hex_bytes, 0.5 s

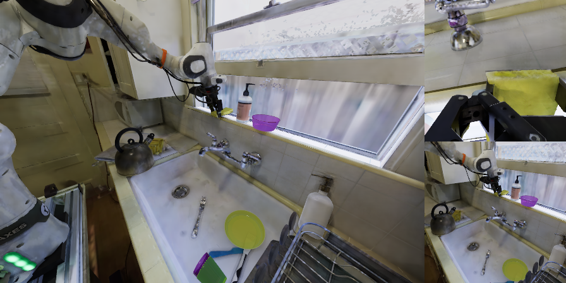R 25 224 771, 22 97 13, -49 0 87, 68. Camera 499, 1 46 89, 100 -1 0

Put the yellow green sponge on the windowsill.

7FB808802800800800000
